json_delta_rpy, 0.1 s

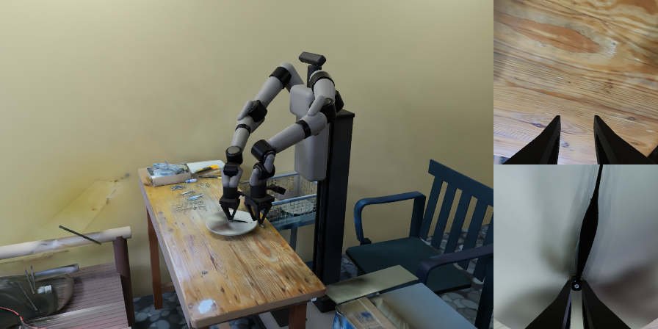R 436 209 45, 0 1 -100, 53 85 1, 8. L 411 437 142, 1 2 -100, -31 95 1, 28. Camera 907 1705 839, -32 -88 -34, -94 34 0

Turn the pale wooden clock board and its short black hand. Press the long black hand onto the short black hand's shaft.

{"right": {"position": {"x": -0.2, "y": 0.4, "z": -0.1}, "grip": 0.03}, "left": {"grip": 0.32}}
